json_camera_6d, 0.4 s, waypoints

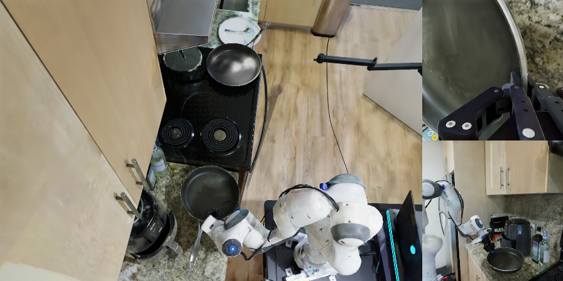R 14 359 1507, -16 -5 99, 12 99 7, 9. Camera 1602, 0 -46 -89
{"arm": {"position": [0.014, 0.359, 1.507], "rotation": [0.980, -0.128, 0.153, 0.118, 0.991, 0.068], "gripper": 0.009}}

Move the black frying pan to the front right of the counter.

{"arm": {"position": [0.017, 0.366, 1.526], "rotation": [0.986, -0.128, 0.107, 0.121, 0.990, 0.075], "gripper": 0.000}}
